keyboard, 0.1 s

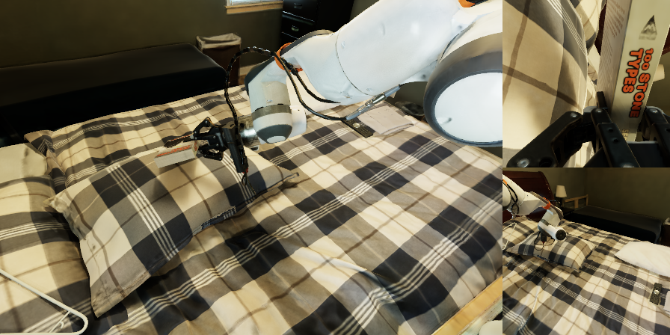R -185 439 584, -96 29 3, -27 -93 23, 28. Camera 729, 0 67 74, 100 0 0

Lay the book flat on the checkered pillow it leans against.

> a6 f9 w3 i1 x27
